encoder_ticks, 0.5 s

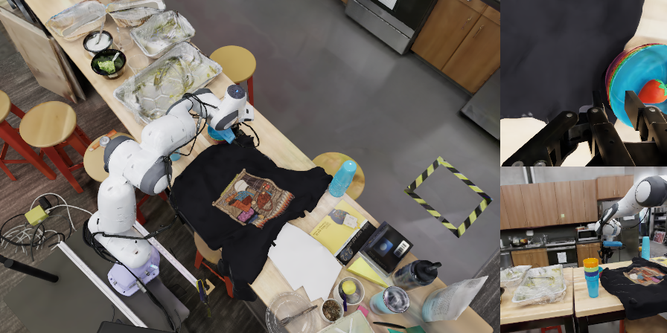R joints 1 19 1 -105 10 125 -2, 633 61 126, 0 16 -99, 3 99 16, 29. Camera 19 -553 1449, 36 29 -89, 64 -77 1
2063,2261,2063,849,2160,3473,2025,29

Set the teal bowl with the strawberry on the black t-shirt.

2065,2292,2066,886,2169,3472,2030,29
